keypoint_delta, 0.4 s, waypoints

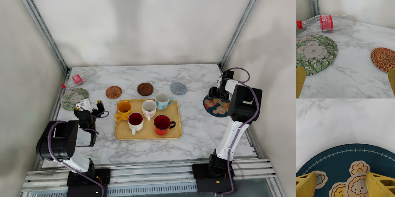R 451 882 634, 10 93 36, 97 0 -25, 57. L -324 794 513, -25 21 95, 96 -10 27, 93. Camera 897, 1 82 57, 100 -1 0

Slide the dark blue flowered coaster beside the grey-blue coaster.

R476526547483505481494506489 L500500500
